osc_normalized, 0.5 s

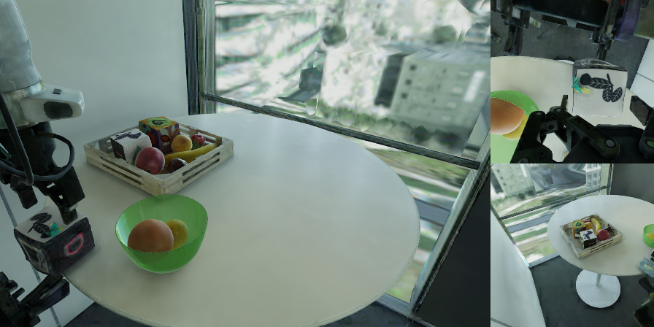R 310 72 97, 2 1 -100, -21 98 0, 88. Camera 153 -404 430, 73 47 -49, 56 -83 4

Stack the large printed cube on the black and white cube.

[-0.008, -0.005, -0.137, 0.000, 0.000, 0.000, -0.99]
